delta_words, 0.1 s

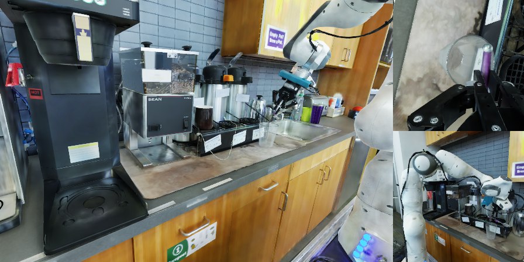R 402 160 966, -42 91 6, -71 -36 60, 14. Camera 350, 1 28 96, 100 -4 0

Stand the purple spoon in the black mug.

R left 87 up 51 near 31 tipnear 8 cw 6 tipleft 11 close 14
